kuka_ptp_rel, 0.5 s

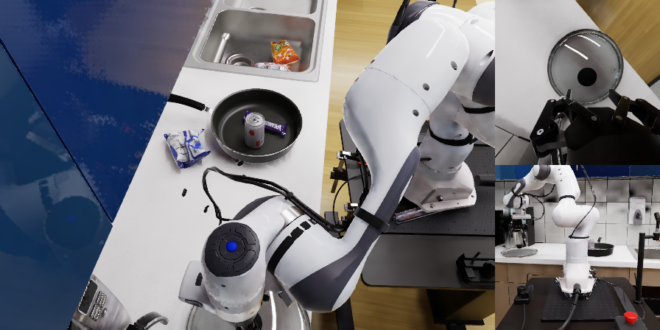R joints 34 30 9 -94 -5 123 8, 512 446 123, -1 -1 -100, -55 83 0, 87. Camera 488 640 898, 2 -60 -80, -100 -4 0

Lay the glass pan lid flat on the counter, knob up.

PTP_REL {A1 0.01, A2 -0.58, A3 -0.12, A4 -6.38, A5 -0.20, A6 5.78, A7 0.47}
